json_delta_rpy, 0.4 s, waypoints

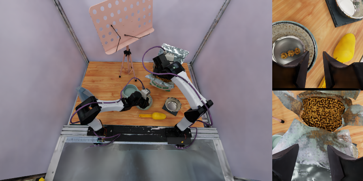R 340 -154 306, 71 -15 -68, -26 -96 -5, 61. L 213 -65 87, 41 -75 -52, -76 -60 25, 30. Camera -177 9 941, 51 2 -86, 2 -100 -1

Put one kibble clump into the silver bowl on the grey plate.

{"right": {"position": {"x": 40.2, "y": -4.4, "z": -40.9}, "rotation": {"roll": 1.3, "pitch": 4.7, "yaw": -3.8}, "grip": 0.71}, "left": {"position": {"x": 3.2, "y": -5.9, "z": 11.6}, "rotation": {"roll": -1.5, "pitch": -1.1, "yaw": 0.4}, "grip": 0.36}}
